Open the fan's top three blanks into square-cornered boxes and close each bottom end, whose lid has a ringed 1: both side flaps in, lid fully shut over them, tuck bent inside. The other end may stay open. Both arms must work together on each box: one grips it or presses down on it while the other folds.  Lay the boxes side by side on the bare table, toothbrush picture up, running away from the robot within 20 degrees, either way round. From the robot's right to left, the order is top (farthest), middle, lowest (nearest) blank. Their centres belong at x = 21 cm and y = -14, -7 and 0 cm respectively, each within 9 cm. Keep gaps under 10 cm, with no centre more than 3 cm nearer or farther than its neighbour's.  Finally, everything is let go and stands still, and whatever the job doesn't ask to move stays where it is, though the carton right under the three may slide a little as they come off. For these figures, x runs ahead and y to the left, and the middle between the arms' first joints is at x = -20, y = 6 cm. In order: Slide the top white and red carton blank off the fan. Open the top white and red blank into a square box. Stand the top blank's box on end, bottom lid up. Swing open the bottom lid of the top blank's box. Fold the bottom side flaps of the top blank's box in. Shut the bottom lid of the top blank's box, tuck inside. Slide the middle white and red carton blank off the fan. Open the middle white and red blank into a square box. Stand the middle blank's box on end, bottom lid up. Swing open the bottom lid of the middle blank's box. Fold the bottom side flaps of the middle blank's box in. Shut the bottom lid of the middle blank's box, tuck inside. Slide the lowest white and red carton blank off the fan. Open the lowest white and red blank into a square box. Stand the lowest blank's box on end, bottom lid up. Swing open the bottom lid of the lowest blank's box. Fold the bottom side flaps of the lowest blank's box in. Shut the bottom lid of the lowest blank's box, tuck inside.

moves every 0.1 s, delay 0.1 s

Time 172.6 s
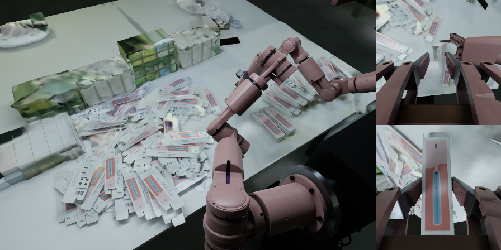C550 R561711465452587498572538442050e647671435 L558675442501587550574466558034e525646367

R500500500498502500490 L501498501500499500500
R500500500499503500490 L501498501e497493502
R500500499499503500490 L502498502500499499500e496493502
R500500499498503500490 L500498502
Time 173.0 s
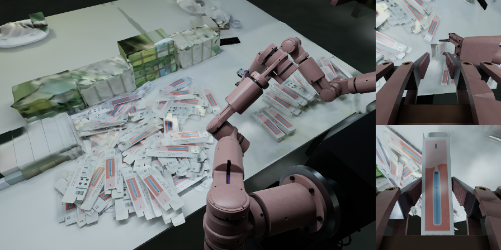C550 R561711465451587498569537438050e647671434 L559674443501587550573465559034e525645368

R500500500498503500490 L501498501
L501498501
hold
hold
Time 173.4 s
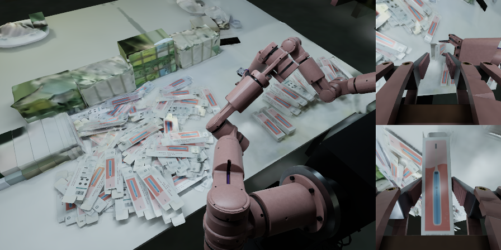C550 R561711465451587498568536436050e647671434 L559673443501587550573465559034e524645367

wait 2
L499506500503501498500
L498511500506502496500
L499510499504502496500
L498511499504502497495
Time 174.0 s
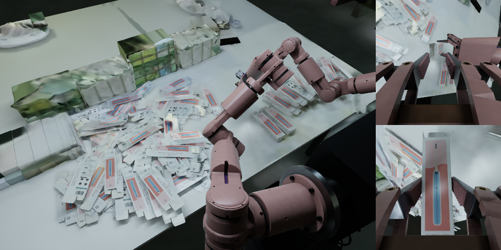C550 R561711465451587497568536436050e647671434 L559676443506584554572459556034e521652366

L497513500506502496495
L498511499504502497500
L499510503505503495491
L500511507508504493491
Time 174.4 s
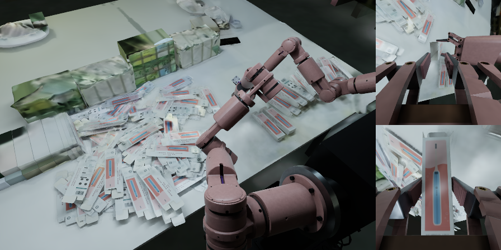C550 R561711465451587497568536436050e647671434 L559679444514577562571449548026e515662362

L499514506507504493495
L500510503503502496492
L500506502500500499493
L501502502500500500482
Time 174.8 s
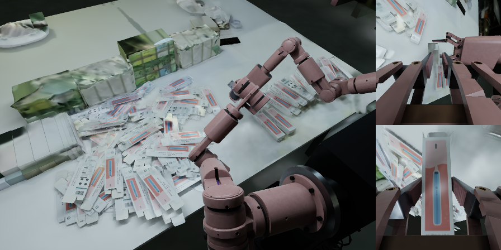C550 R561711465451587497568536436050e647671434 L559684446520572566569442542010e511669358

L500500501500500500486
hold
hold
L501500500506502495500
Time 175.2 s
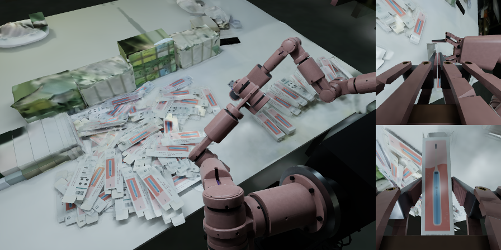C550 R561711465451587497568536436050e647671434 L559683446522570567570440540002e509673355

L502499501511505490500
L501501500512507488500
L500502501512507488500
L500505501512506489500
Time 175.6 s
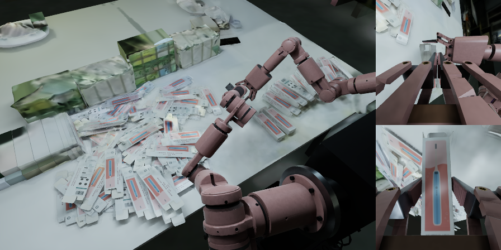C550 R561711464451587497568535435050e646671434 L561682447540551576561423519002e503684344

L500504501512506489500
L500504501512507489500
L500505502512507489500
L499507502511506489500
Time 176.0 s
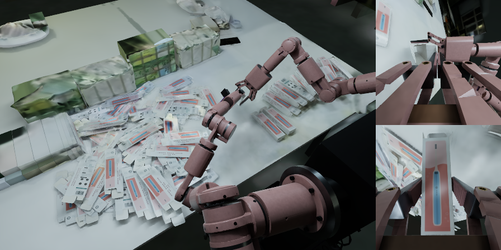C550 R561711464451587497568536436050e646671434 L561682448554530578548413499001e497692332

L499506503512506489500
L499505504512506489500
L504503500510507490500
L500503501506504493500
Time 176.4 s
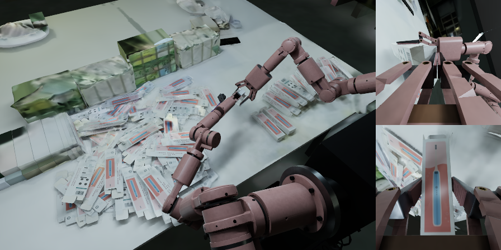C550 R561711464452587497568536436050e647671434 L562683449565504575532408478001e488692326

L490513508502500498500
L501502502505503495500
L502493502511505489500e562533496
L496496502507502491514e544520498
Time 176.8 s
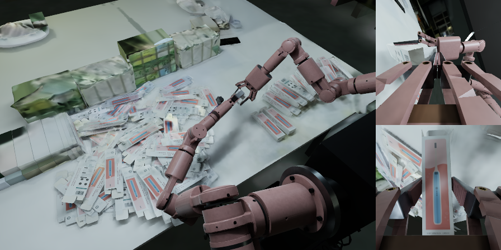C550 R562712465452588497568535436050e647671434 L562685450570493571523408468001e487691327

L495495499502500496509
L497499496497498502510
L494500494495497505500
L495502491495498507500
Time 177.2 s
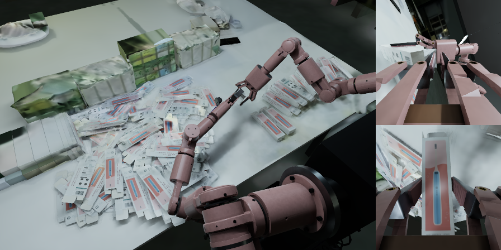C550 R562712465452588497568535435050e647671434 L560684449567496574524407473013e487691325

L496501494495498506500
L499503495498499504500
L499503495498499506514
L497499495495498505514
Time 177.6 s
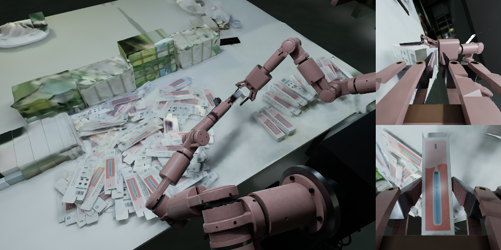C550 R562712465452588497568535435050e647671434 L559684448565503576529407478018e479687324

L496498495496497506508
L497497497497497505500
L497498497496497504500
L498498498497498503500
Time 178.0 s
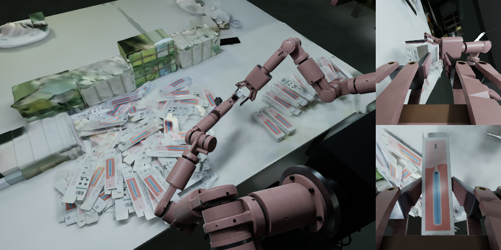C550 R562712465452588497568535435050e647671434 L558684445562514577538408486025e485692322

L499498498497498503511
L498499498496498504511
L498499498496498504507
L499498498497498503500
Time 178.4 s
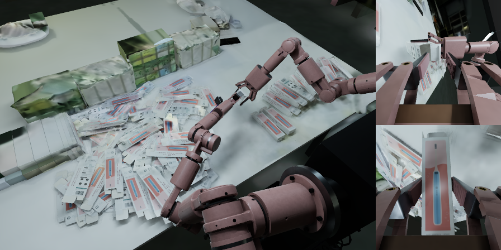C550 R562712465452588497568535435050e647671434 L557685444559522578543410494035e489694323

L500498498497498503500
L499498499497498503500
L499499499498499503500
L500499499497499504511
